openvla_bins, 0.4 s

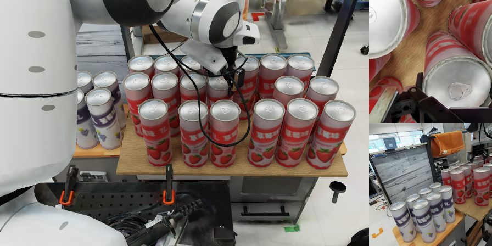R 106 -104 972, 3 67 75, -68 -54 50, 79. Camera 908, -4 -66 -75

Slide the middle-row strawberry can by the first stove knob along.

128 124 125 129 128 128 255
